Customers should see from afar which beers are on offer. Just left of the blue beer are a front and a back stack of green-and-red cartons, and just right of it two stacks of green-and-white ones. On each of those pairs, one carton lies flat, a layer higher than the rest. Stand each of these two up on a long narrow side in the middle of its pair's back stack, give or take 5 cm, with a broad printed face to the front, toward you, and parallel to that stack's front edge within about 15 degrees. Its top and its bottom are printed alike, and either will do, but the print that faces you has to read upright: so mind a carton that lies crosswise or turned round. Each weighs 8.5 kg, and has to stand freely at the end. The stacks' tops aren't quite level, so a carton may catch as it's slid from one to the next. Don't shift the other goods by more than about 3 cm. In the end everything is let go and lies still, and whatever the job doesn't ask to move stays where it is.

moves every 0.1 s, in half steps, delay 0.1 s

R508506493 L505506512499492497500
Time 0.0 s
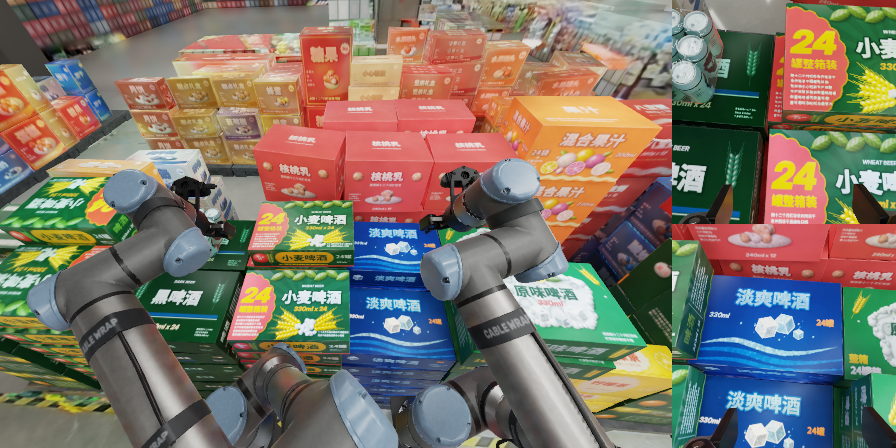C545 R565636374500588548600499501087 L411637372500589546600499501087

R516510488497500501500 L508510523500482496500
R533520475496502500500 L518520545499464490500
R545528466493502500500 L523528564499450486500
R563540451490502501500 L532540588500432479500
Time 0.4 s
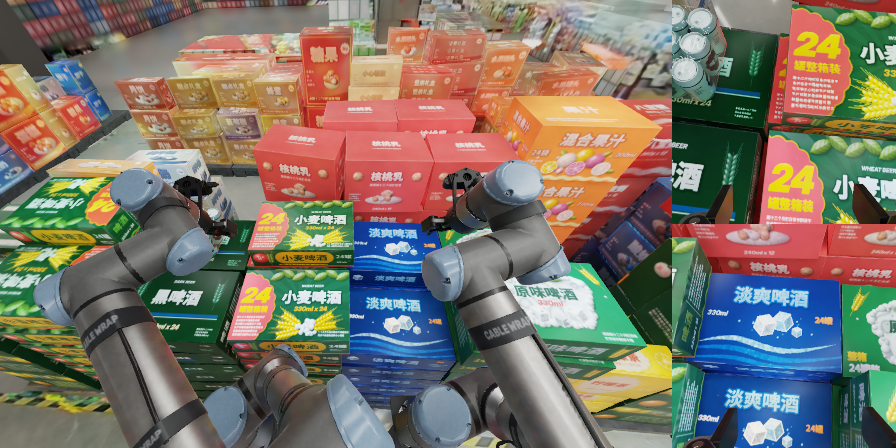C545 R567637373500588548600499501087 L411638374498589545600498508087

R576548440487502502500 L540548606500418477500
R585554433486504501500 L547554619502406473500
R590558427486504501500 L552558627500400472500
R593560427484504500500 L555560633501396470500
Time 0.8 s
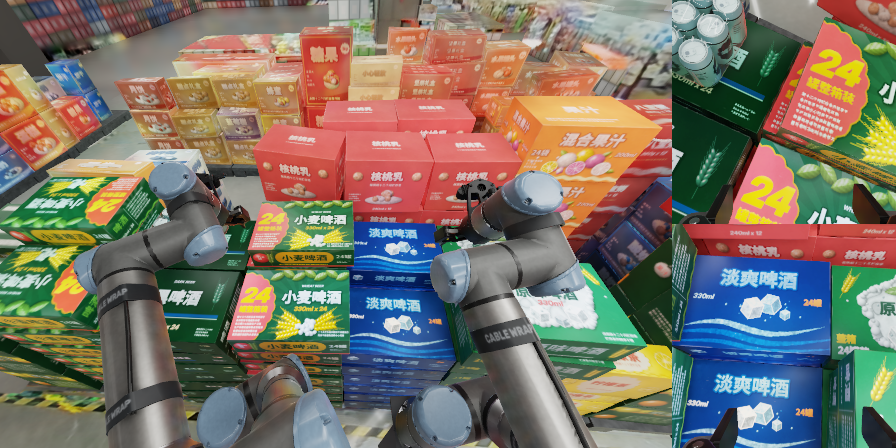C545 R576642367501590543600500500087 L415644386493590543591489539087

R594560425484504500500 L555558636501396470500
R594562425484504500500 L555558636501394470500
R595562423486504501500 L555558636501394470500
R595562423485504503500 L555558636501394470500
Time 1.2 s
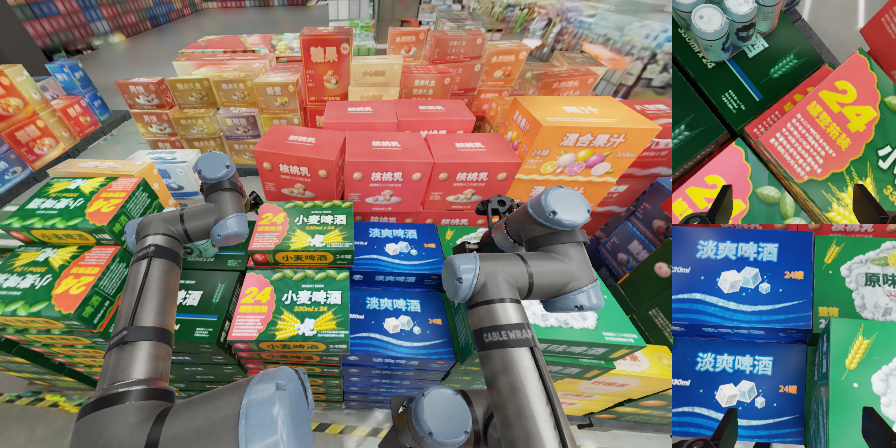C545 R587649358501593538600499498087 L422651402486591538564479574087

R595562423485504503500 L555560636501394470500
R595562423485504503500 L555560636501394470500
R595562423485504503500 L555560636500394472500
R595562423483504502500 L555562633500394472500
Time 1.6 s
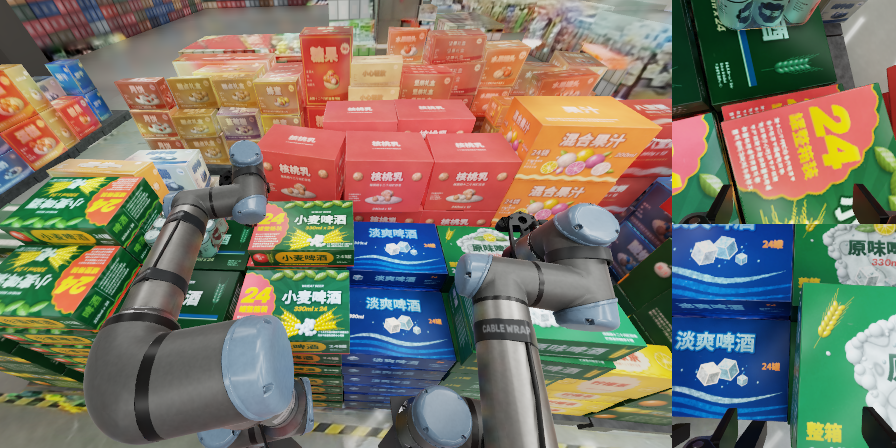C545 R598656349501595532600500496087 L428658418482593531523473594087

R595562423484504500500 L555562633500394472500
R595562423484504500500 L555562633501394470500
R595562423484504500500 L555562633499394469500
R594562425485504503500 L556562634499394469500
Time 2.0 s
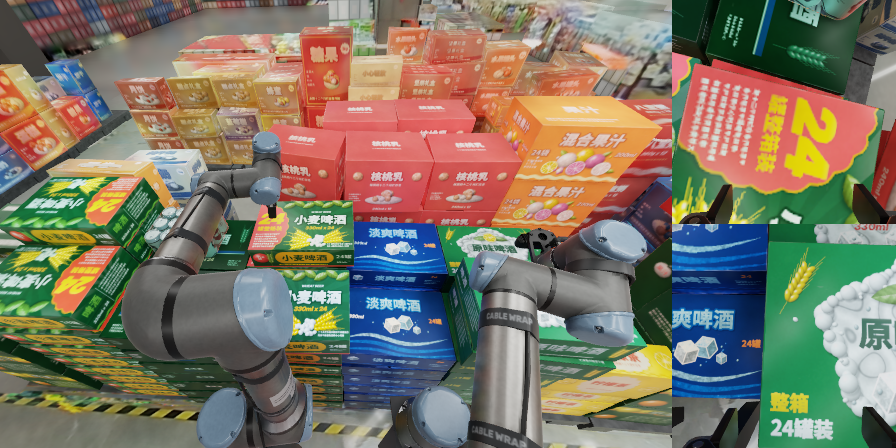C545 R610664340502597525600500495087 L434665434482596523478473594087

R596562426485504503500 L556562634499394469500
R596562426485504503500 L556562634499394469500
R597562424485504503500 L556562634499394469500
R595562423486504501500 L556562634499394469500
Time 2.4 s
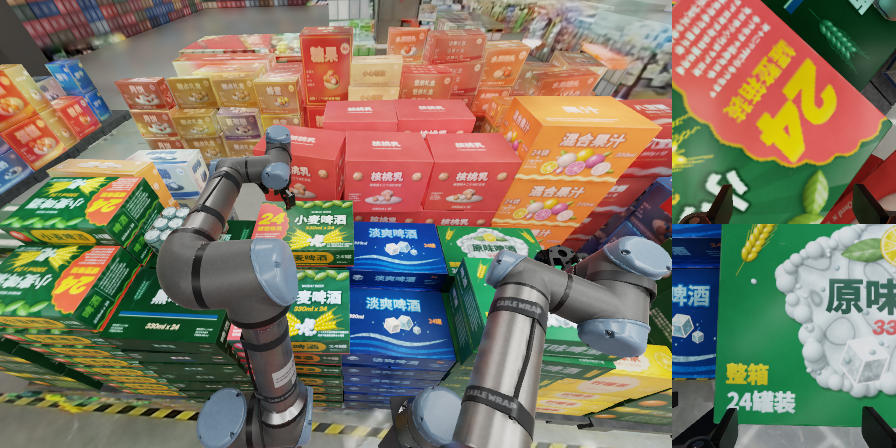C545 R621671331501598519600500493087 L441672450486598515436479574087

R595562423486502501500 L556562634499394469500
R590558427486502501500 L554558626498402471500
R585554433486502501500 L550556617499408474500
R572546443488502500500 L543548601500422477500
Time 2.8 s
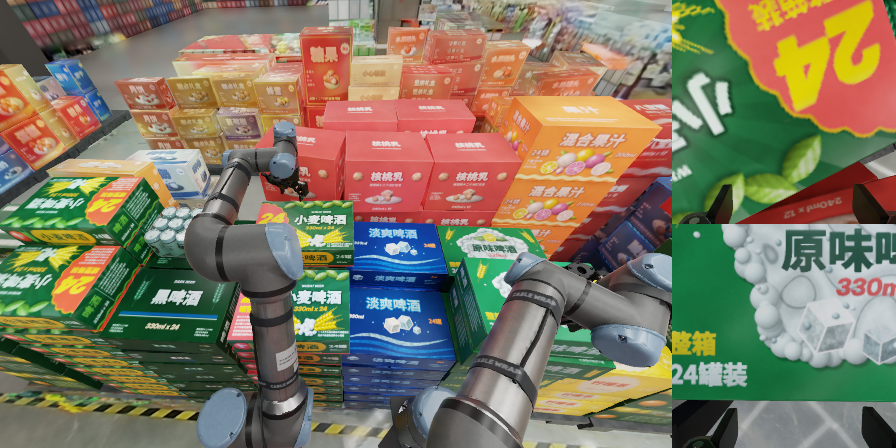C545 R633678322501599513600500492087 L447679466493599510409489540087

R563538451490502501500 L538540586499432481500
R550528462493502500500 L529532565499448486500
R539522472496502500500 L524524551500460488500
R527514481 L515516534500474493500
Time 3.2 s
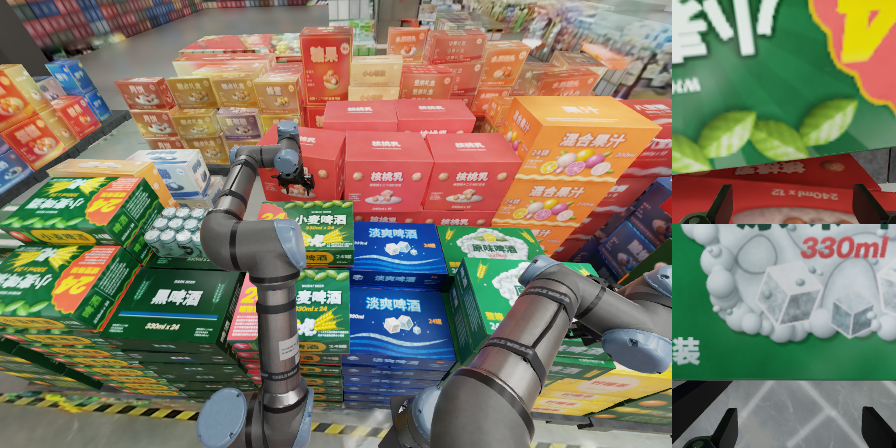C545 R640683316500600508600500491087 L452684477498600509401497512087

R518508489 L510510519500484496500
R510504494 L505506512499492497500
R505502499 L503504506
L502502504
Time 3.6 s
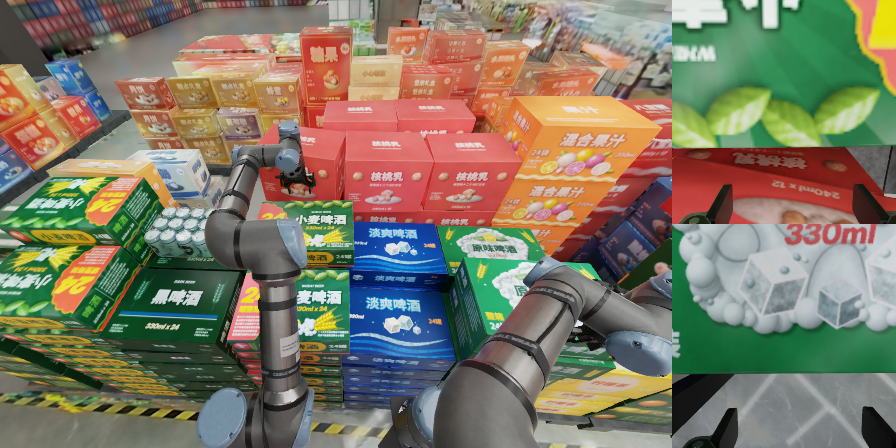C545 R643685314501600508600500490087 L453686480500600509400500503087

hold
hold
hold
hold
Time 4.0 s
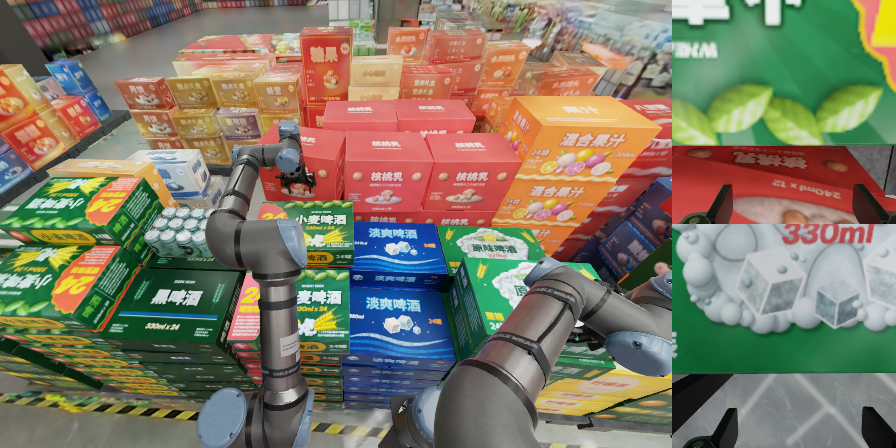C545 R643685314501600508600500490087 L453686480500600508400500503087

hold
R498510503 L501510494497500501500
R498520508504500500500 L503518490496500500500
R496528511507500500500 L504524486493500500500
R496538511507500500500 L502532485493500500500
R495542509507500500500 L501534487493500500500
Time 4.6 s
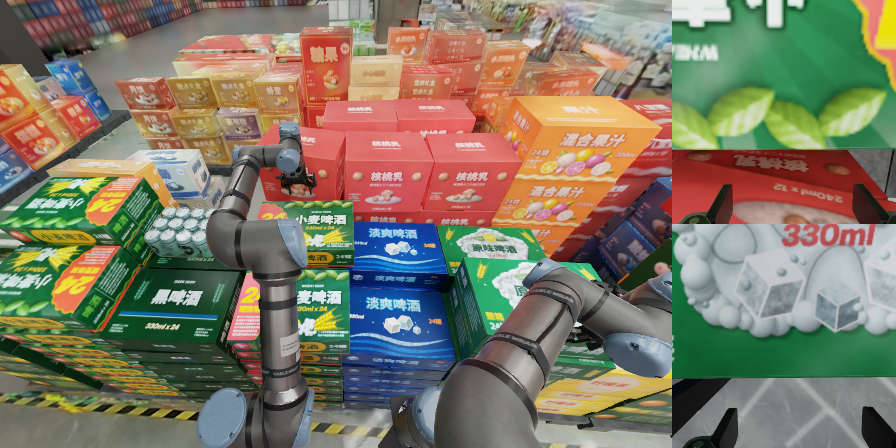C545 R643686315501600509600500490087 L454687480500600507400500503087

R496544507507500500500 L502536489493500500500
R497546505 L501536491493500500500
R497546505 L501538491493498500500
R498538503504500500500 L500530493493498500500
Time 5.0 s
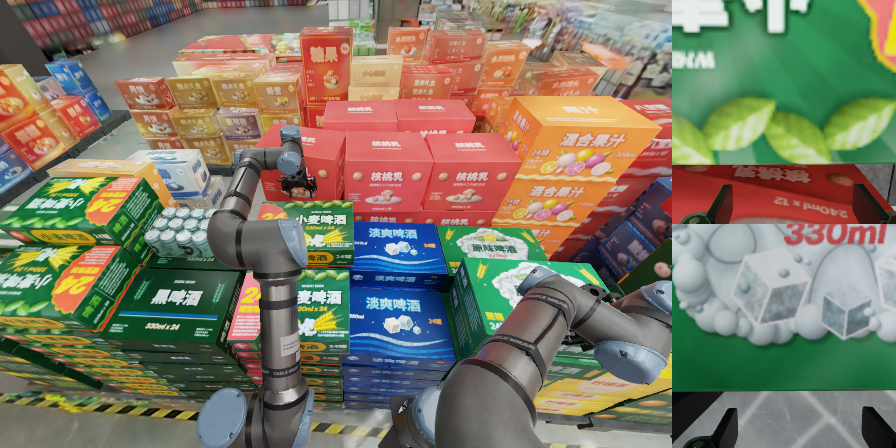C545 R643691316502599512600500490087 L454691478500600504400500503087

R496538502 L500530493493500500500
R497538501506500501500 L499530495493500500500
R497540501507500500500 L500532496493500500500
R497544501507500500500 L499532497493500500500
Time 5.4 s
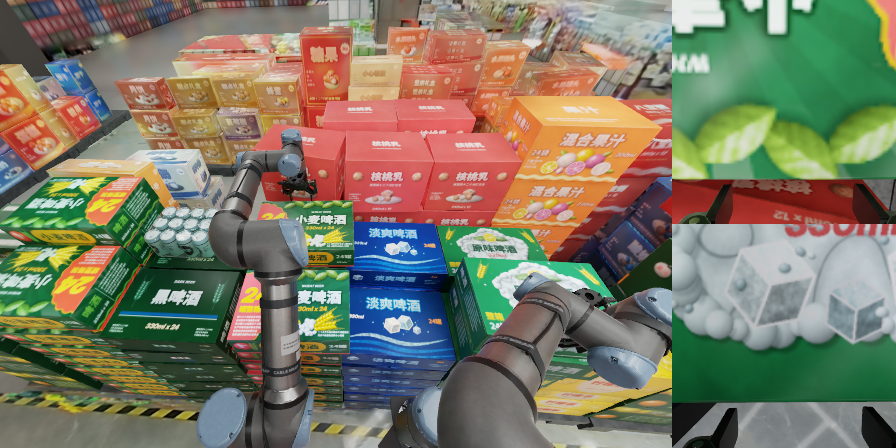C545 R643695317502599514600500490087 L454695478500600501400500502087

R497536501507500500500 L499528497
R497538501507500500500 L499528497493500500500
R498538499509500501500 L499530497490500501500
R498534499509500501500 L499524497491500499500
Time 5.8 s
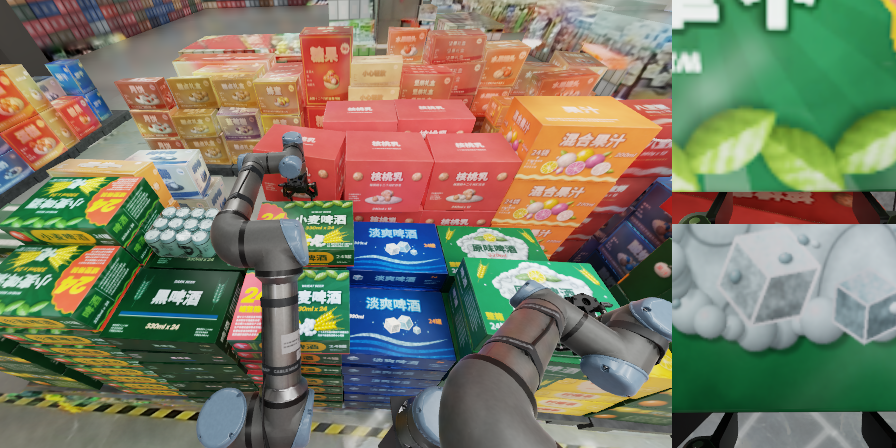C545 R643700317502599517600500490087 L454699477500600498400500502087

R499524502506500501500 L499516495493500500500
R499514506 L499508490
R498504511 L498500487
R497498512 L499496486
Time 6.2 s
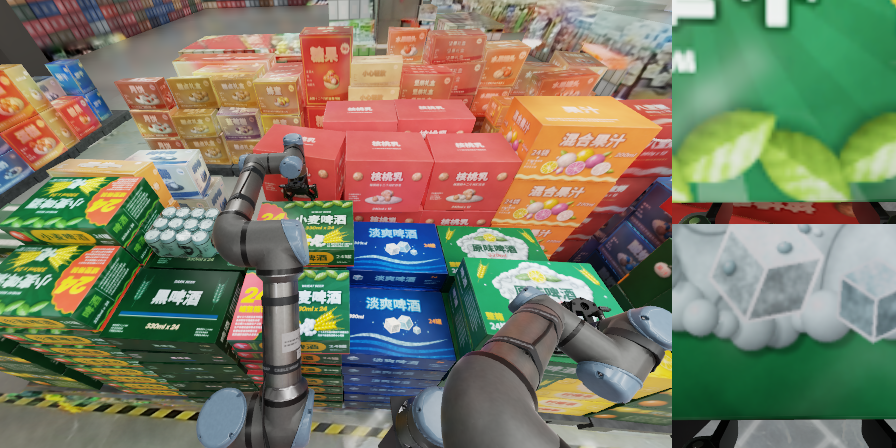C545 R643703317502598520600500490087 L454701477500600495400500502087

R495496516 L498492483
R494492518 L497486482
R494492515 L496486479500498500500
R493490512 L497488477
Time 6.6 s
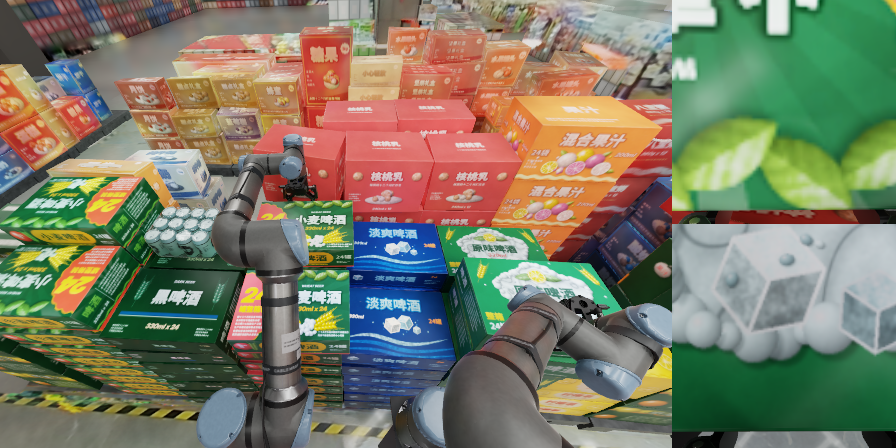C545 R643703318502598520600500490087 L454701475500600495400500502087

R492488514 L498488476
R493486517503502499500 L496488470498496499500
R493486517 L496488467
R494488518 L494488462
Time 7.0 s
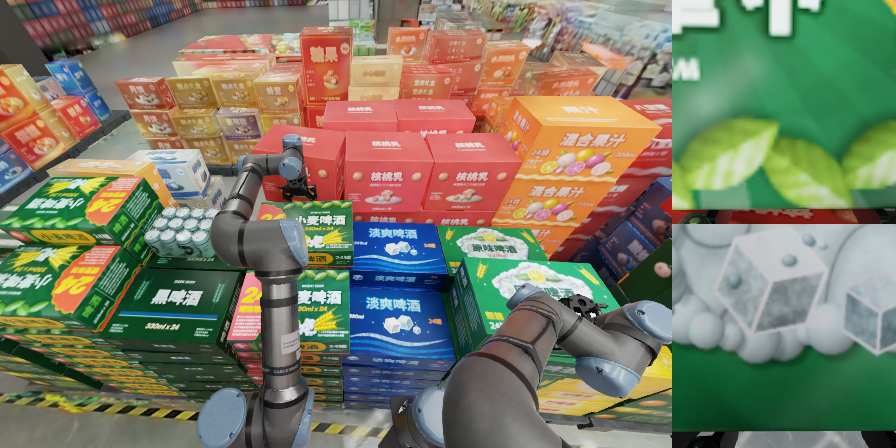C545 R642702319502598519599500490087 L453700474500600496400500501087

R494490518 L494490458497496501500
R495490520 L495492460
R494490522 L497494461
R500500500500500500500 L500500500500500500500
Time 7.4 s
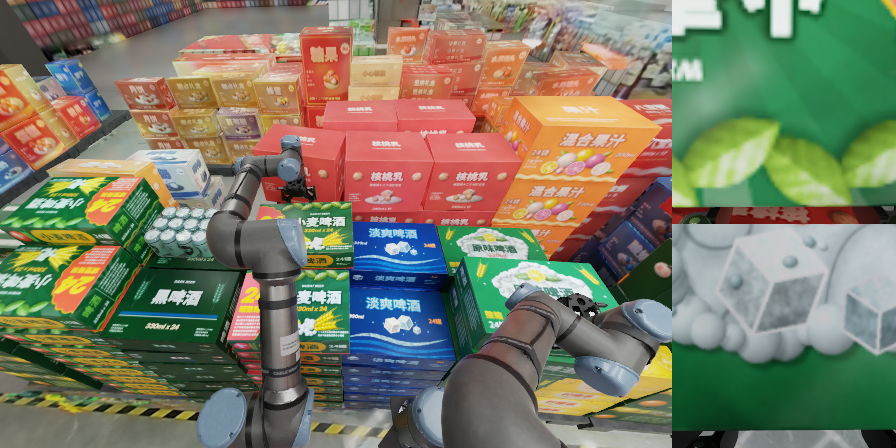C545 R642702319502598518599500489087 L453700472500600496400500500087

R500500500
R500504488 L501500510
R498506480 L501500510
R501506470 L502500508
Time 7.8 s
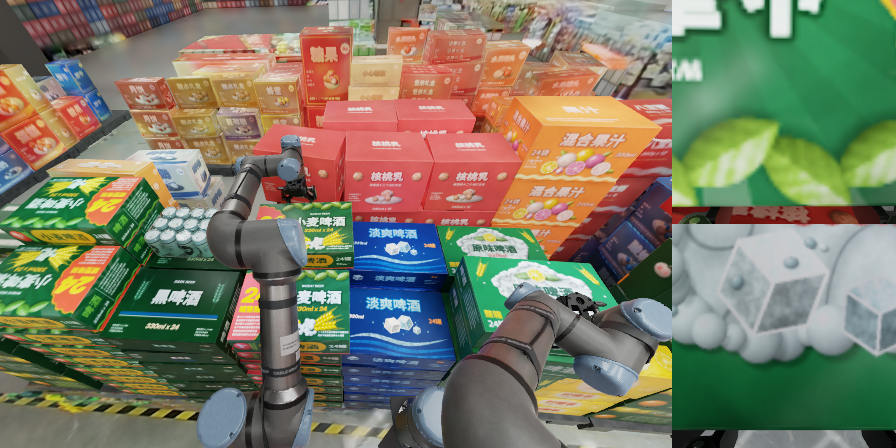C545 R641702319502598519599500489087 L453700472500600496400500500087

R500506472 L501500505
R500504479
R500504488
R499504495
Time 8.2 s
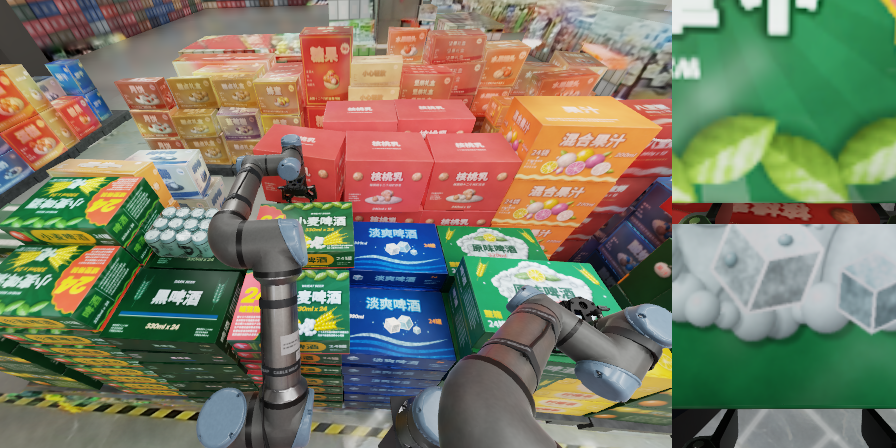C545 R642702317503598518599500489087 L453700473500600496400500500087

R498502496
R497502498
hold
hold
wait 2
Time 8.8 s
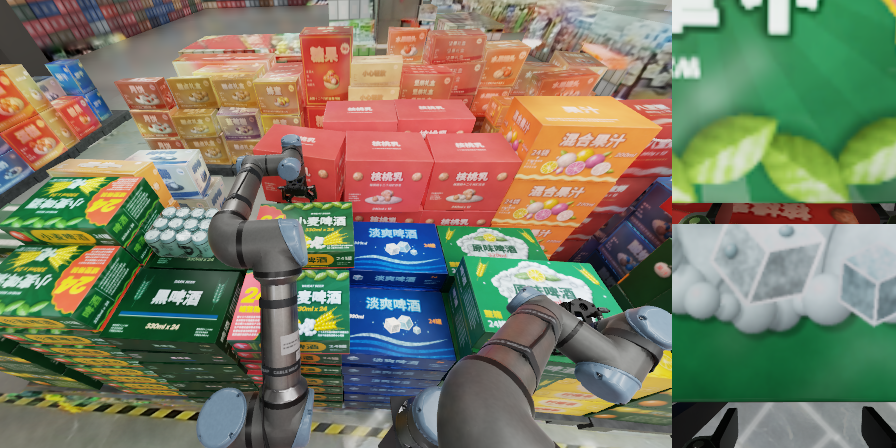C545 R641703316502598518599500489087 L453700473500600496400500500087

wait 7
R503506499503500499500 L500506504497502501500
R504510498504498500500 L500510507
R504516500 L500514504
R502522504 L501520498
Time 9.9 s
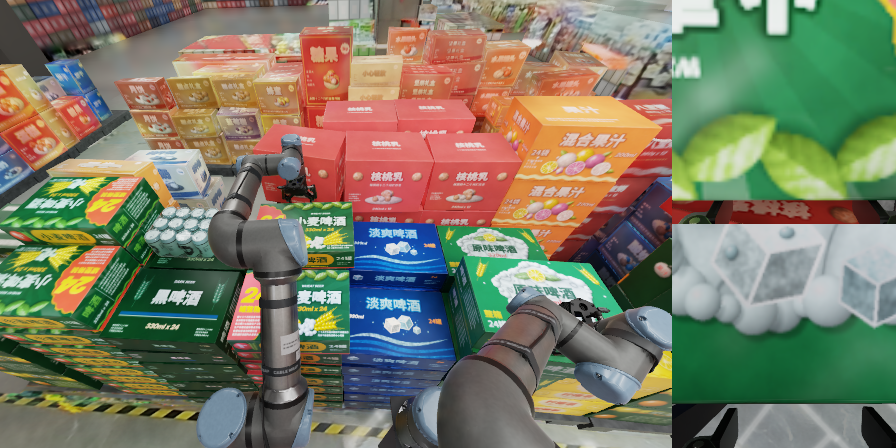C545 R642703316502598519599500489087 L453700474500600496400500501087

R500516507 L501514491
R496508511502502501500 L501508487
R496502511 L499504486
R494496510 L499494486
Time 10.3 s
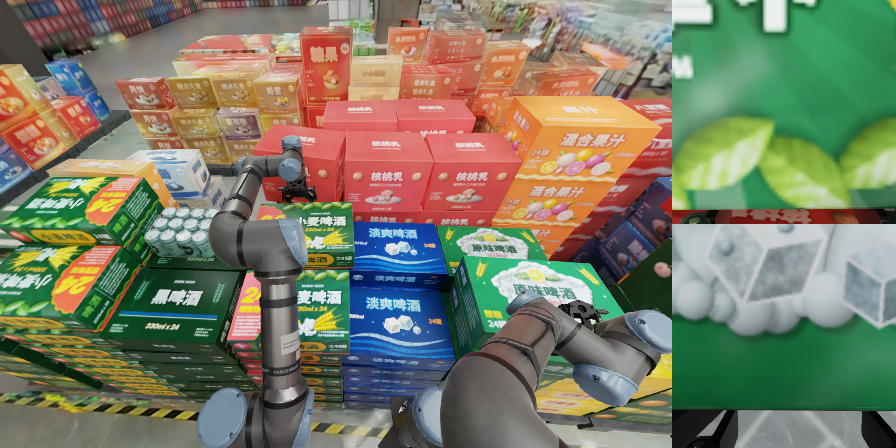C545 R642705317502598520599500490087 L453701473500600495400500501087

R494494510 L497492485500498500500
R495492509 L498492483
R495490509 L498492483
R497488510 L498492480
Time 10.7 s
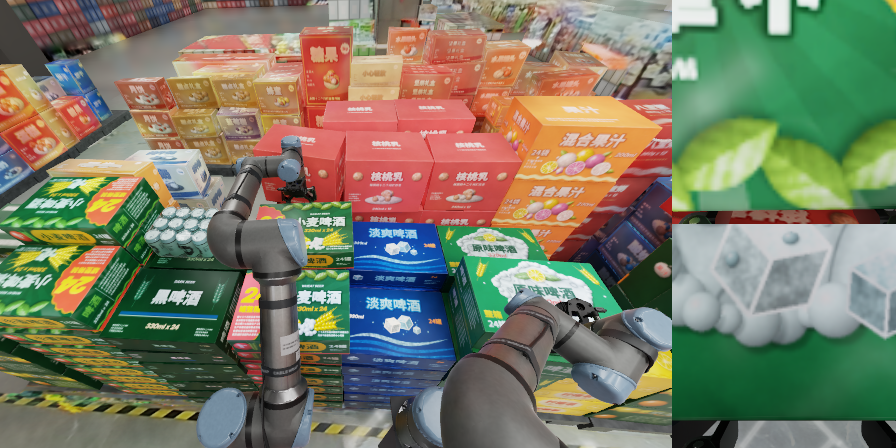C545 R641704318502598520599501489087 L453701472500600496400500500087

R497490510 L498492476
R496490511500502500500 L497492473497498501500
R496492511 L497492468
R496492511 L497492466
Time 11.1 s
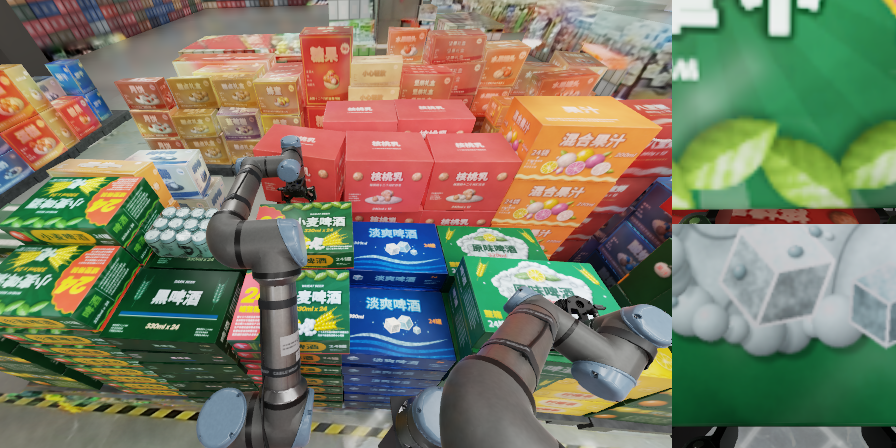C545 R640703319502598521599501489087 L453700472500600497400500500087

R497492510 L496492463495496501500
R500500500 L500500500500500500500
hold
R501500498 L501502503
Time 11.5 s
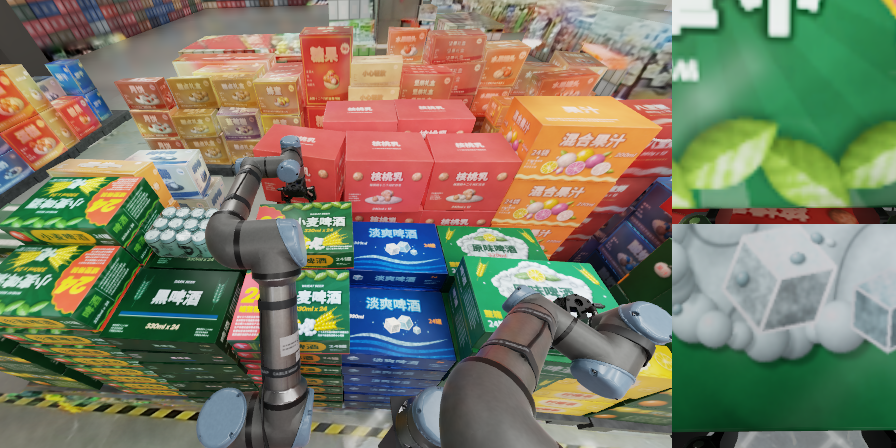C545 R640703320502598520599500488087 L452700472500600498400500500087

R502500497
R503502495
R503502495
R500502496
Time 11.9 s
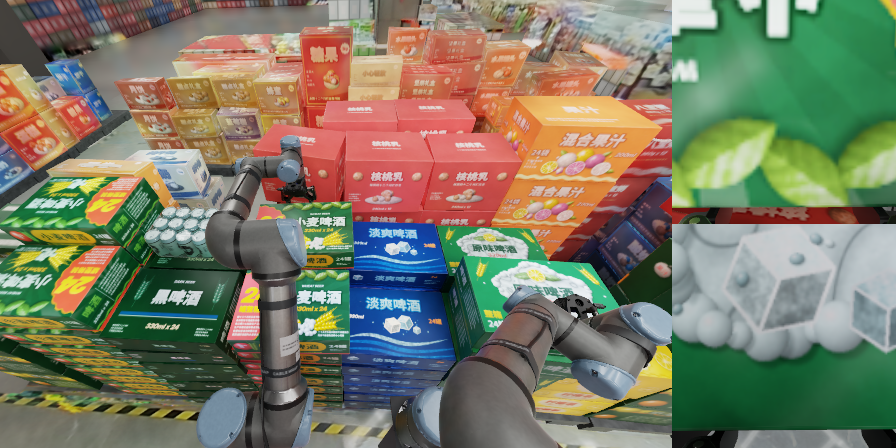C545 R640703319502598520599501488087 L452700472500600498400500500087

R499502497 L500504500
L501504498
hold
hold
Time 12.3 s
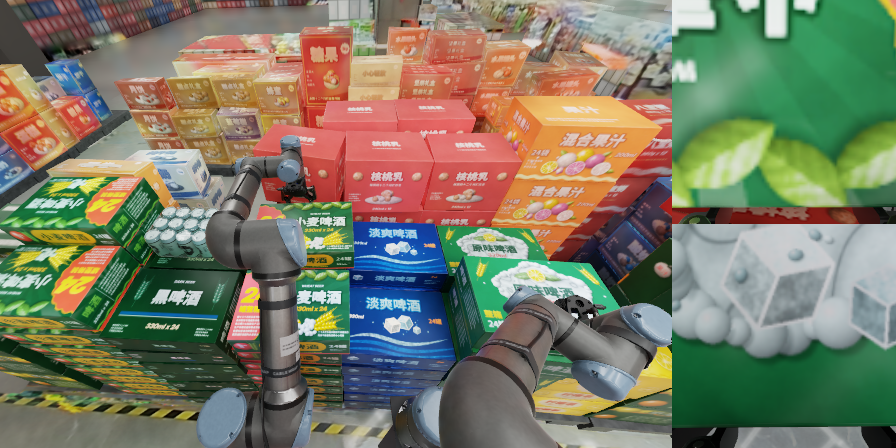C545 R640703319502598520599501488087 L452700473500600498400500500087

hold
R513502498
R525504496
R534504494
R542502494
R545502494
R547502495
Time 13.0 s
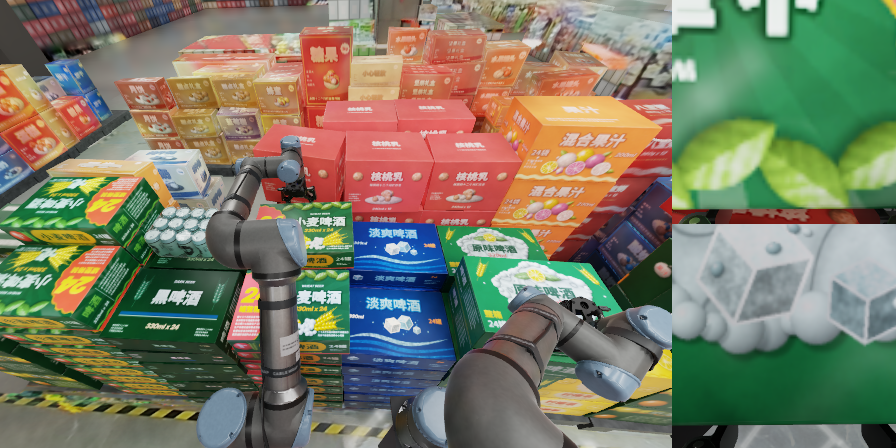C545 R644704318502598520599501488087 L452700472500600498400500500087

R547502495
R547502495
R547502495
R537500496
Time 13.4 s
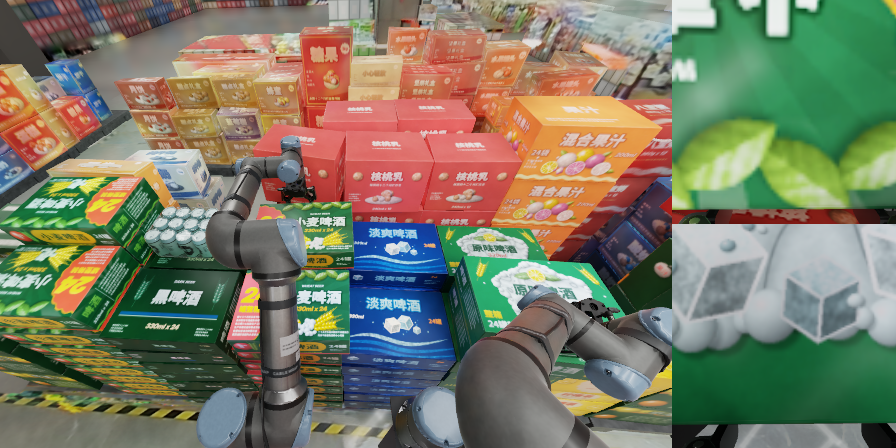C545 R649704317502598520599501488087 L452700472500600498400500500087

R525502501
R515502506
R507500511
R501496514
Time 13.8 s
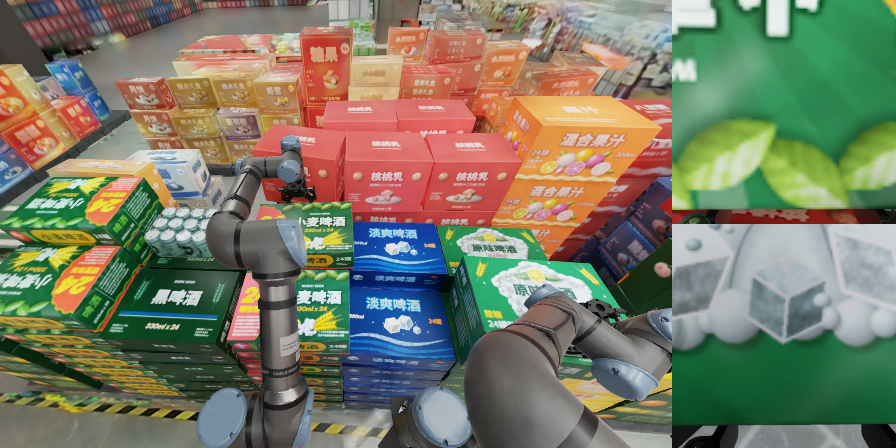C545 R652704317502598520599501488087 L452700472500600498400500500087

R497494517
R497492517
R495490516
R493488519500502500500
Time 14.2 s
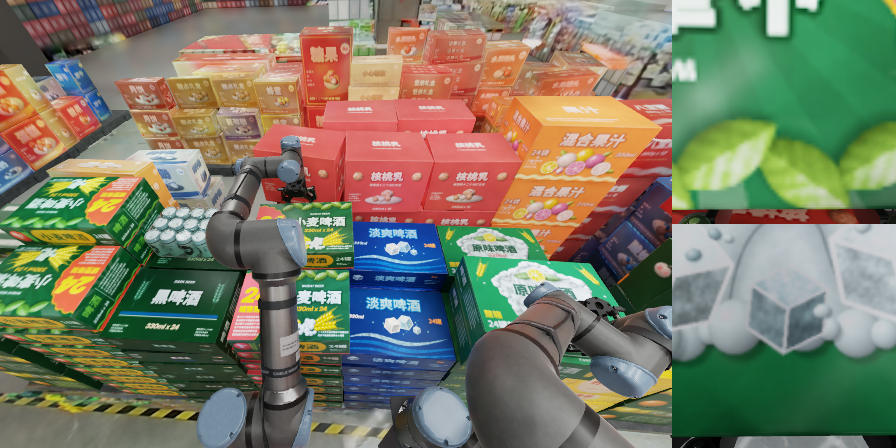C545 R652704318502598520599501488087 L452700472500600498400500500087

R491486523
R491484527
R489486531
R491486532503502499500
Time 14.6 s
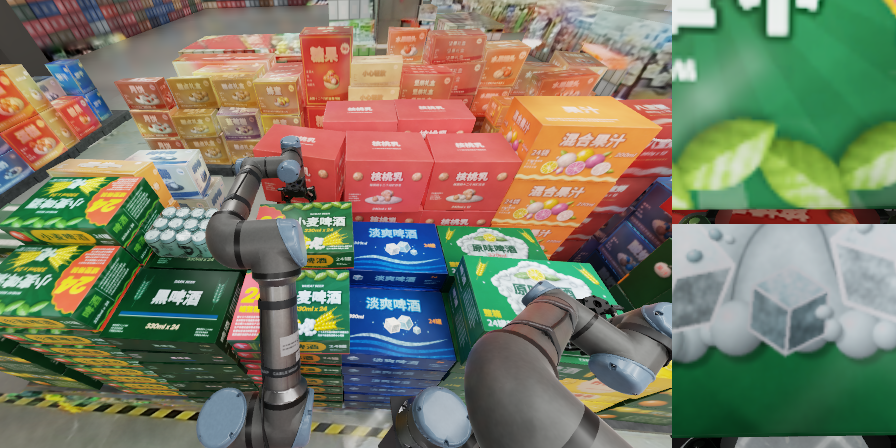C545 R652704319502598519599501487086 L452700472500600498400500500087

R493486533
R494486531
R497488529
R498488527
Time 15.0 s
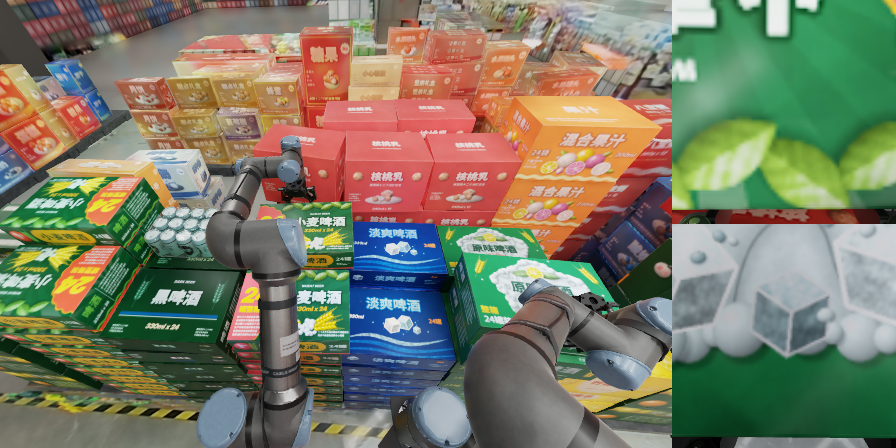C545 R650704321502598518599501486087 L452700472500600498400500500087

R498488527
R497488529
R498488527
R497488529505500499500
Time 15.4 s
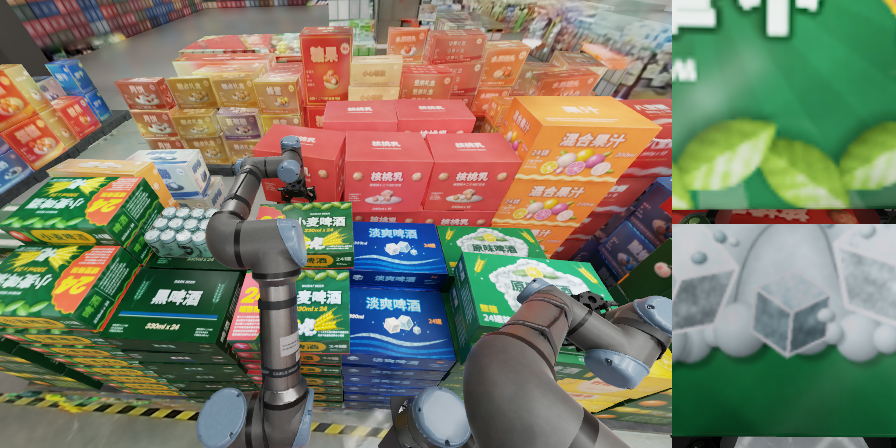C545 R650703321502598518599500485087 L452700472500600498400500500087

R496488530
R495488532
R496488535
R496486535
R496486535
R496486535504500498500
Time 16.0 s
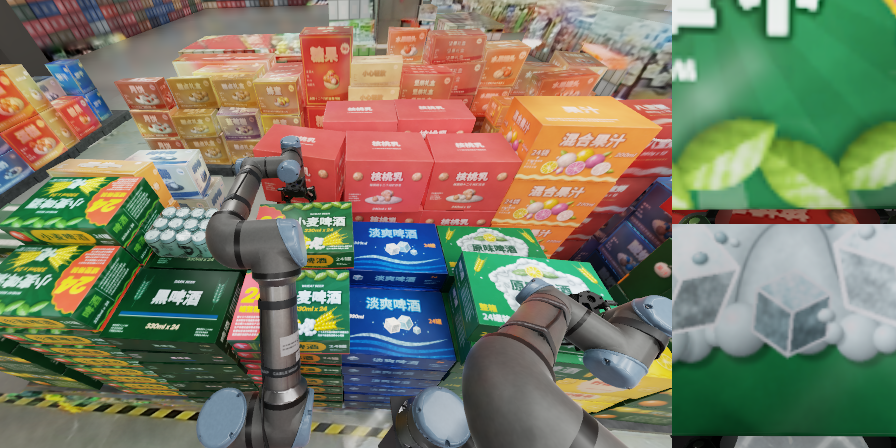C545 R650703322502598518599500485087 L452700472500600498400500500087

R495484536
R494484538
R494484538
R500500500500500500500
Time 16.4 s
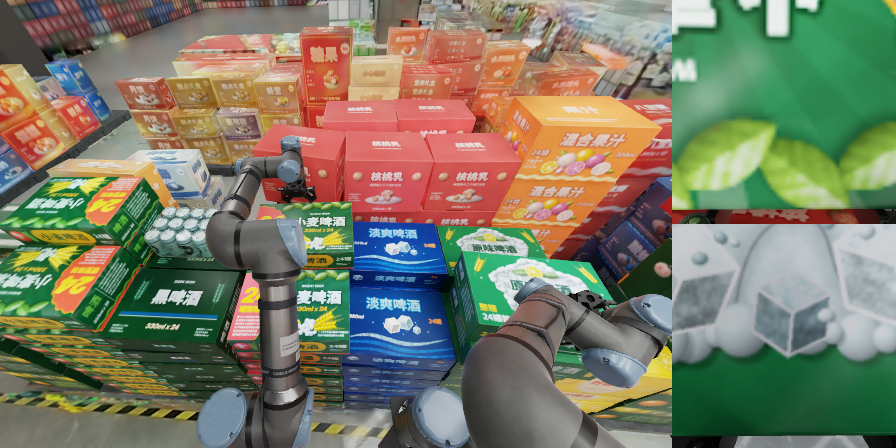C545 R650703321503598518599500484087 L452700472500600498400500500087

hold
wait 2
R509500496 L514498504
R517500491503500499500 L527500509503500499500
R536502486 L558500508
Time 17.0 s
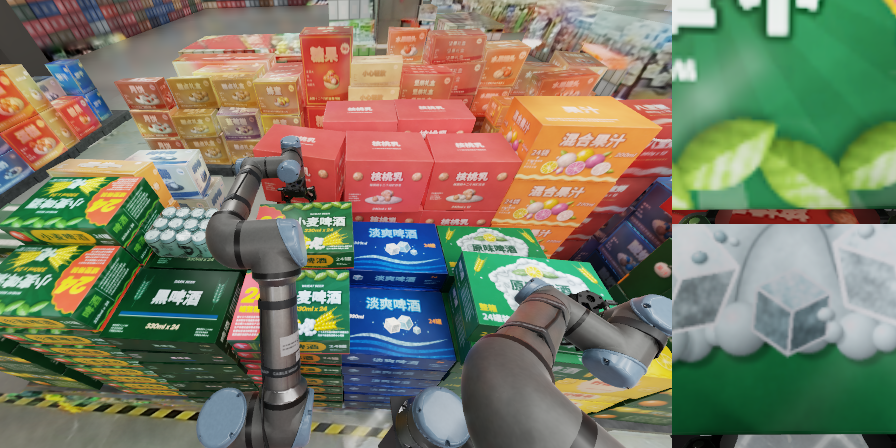C545 R650703321503598518599500484087 L453700472500600497400500500087

R556502484 L583498509
R577504482 L613498508
R595506483504500500500 L640498505504502500500
R600506484 L647498502
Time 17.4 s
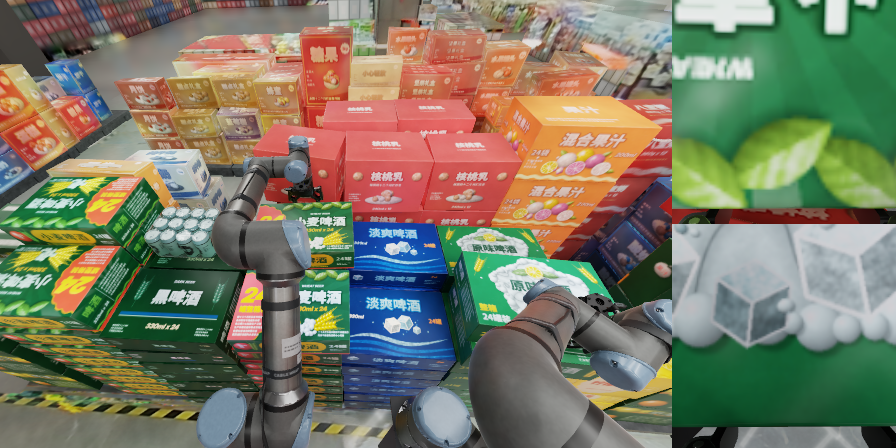C545 R655704319503598519599500484087 L462701473500600498400500500087

R601506485 L648498500
R589504486 L629498501
R578504489 L611498499
R561502491 L586498499
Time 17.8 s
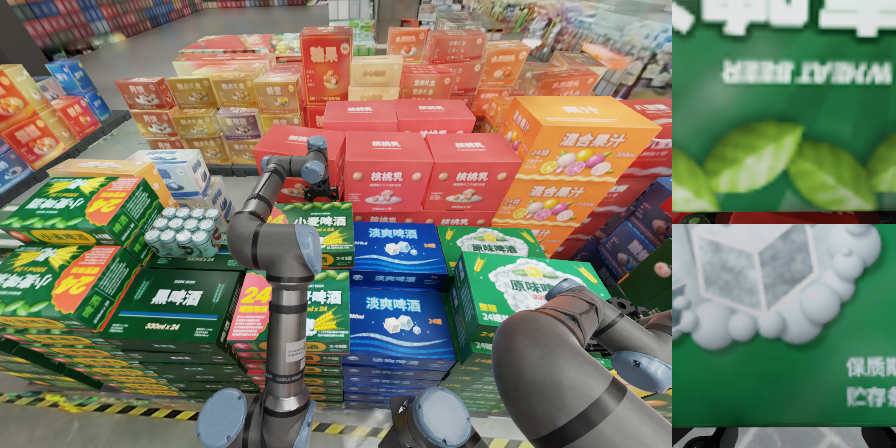C545 R667704318503598520599500484087 L479701473500600499400500501087

R548502493 L567498500
R531502495 L546496501
R518502497 L530496501
R510500499 L516496500
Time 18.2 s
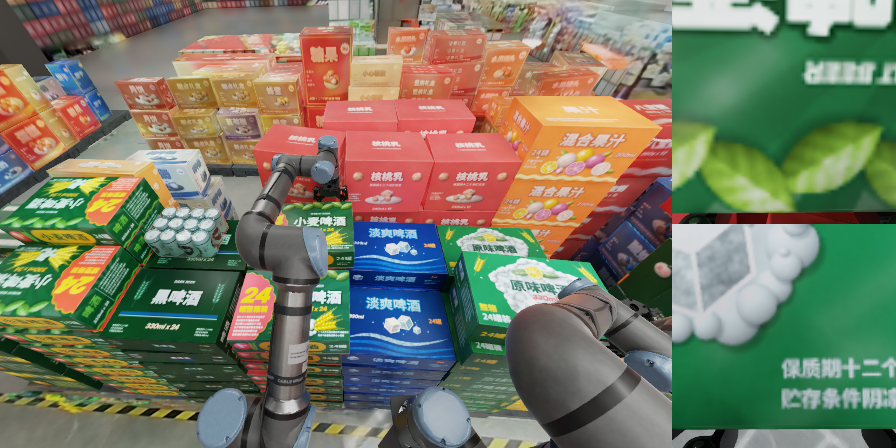C545 R673705317503598520599500484087 L487701473500600500400500501087

R505500499 L509498501
L504498500
hold
hold
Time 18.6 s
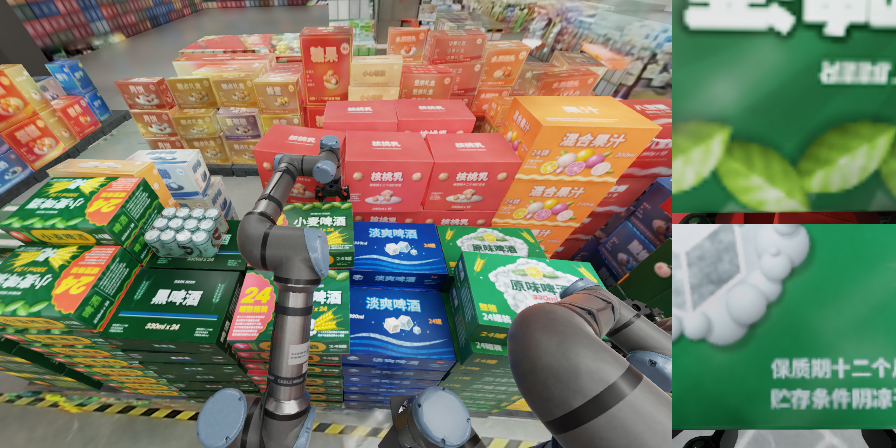C545 R674705317503598520599500484087 L489701473500600500400500501087

hold
R501500503 L501498498
R502498508 L500496496503498499500
R503498511 L502494489503500499500
R505496515502498501500 L504494486
R507496516 L506492482500504500500
R507494516502496501500 L508492482
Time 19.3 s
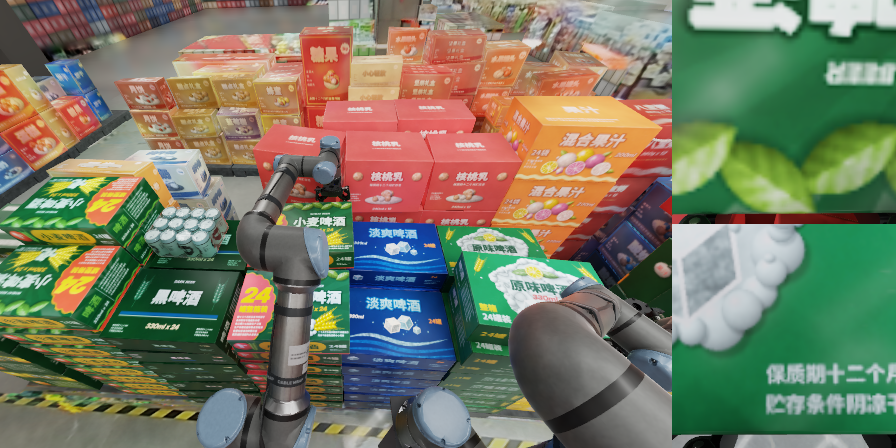C545 R674704318503598520599500484087 L489700472500600501400500501087

R507494516500494500500 L511494481500506500500
R509492517501494498500 L514494476497508501500
R510490519501494498500 L514494476497508501500
R507488516501494498500 L515494474498508499500
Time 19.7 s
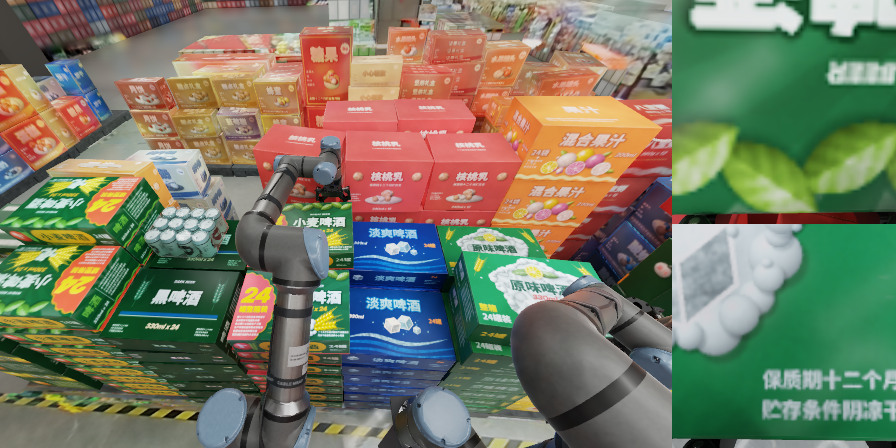C545 R675704318502598520599501485087 L490700472500600501400500502087

R510488519501492498500 L517494471498510499500
R510486522502492497500 L519494467498510499500
R511486525504492498500 L518494469497510501500
R514484529504490498500 L517494466497510501500
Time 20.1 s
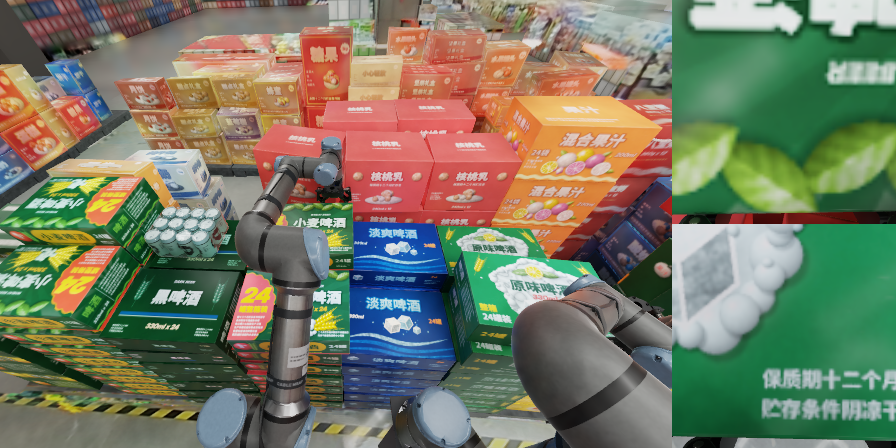C545 R675704318501598519599501487087 L491700471500600502400500504087

R516484532504490498500 L520494458497512501500
R500500500500500500500 L500500500500500500500
L500500500500500500500
R494500490 L502502508
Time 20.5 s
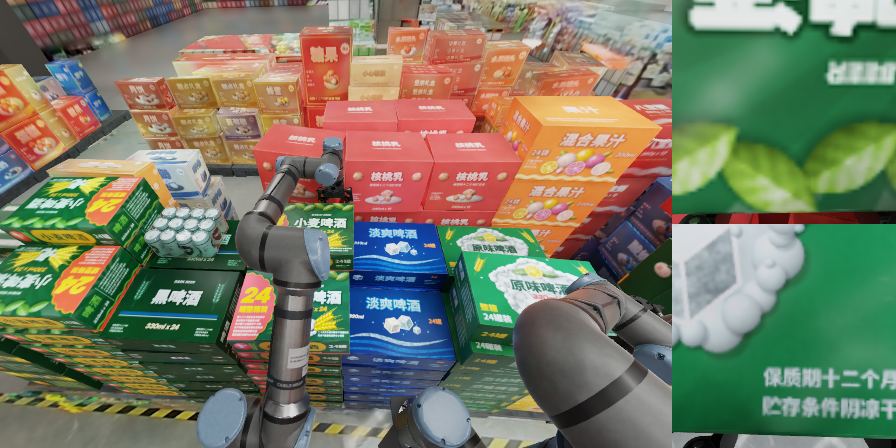C545 R676704318501598519599502488087 L492700470500600502400500506087

R489498482 L503504511
R489500480 L503504511
R489500482 L502502508
R493500489 L500502504
